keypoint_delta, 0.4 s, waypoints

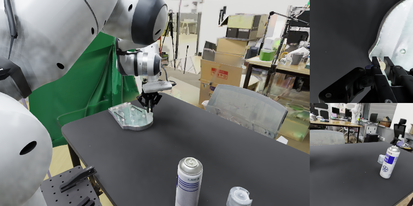R -28 462 858, -1 100 3, -94 0 -35, 15. Camera 506, 0 44 90, 100 0 0

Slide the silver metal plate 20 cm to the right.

R521478414489500480515499506
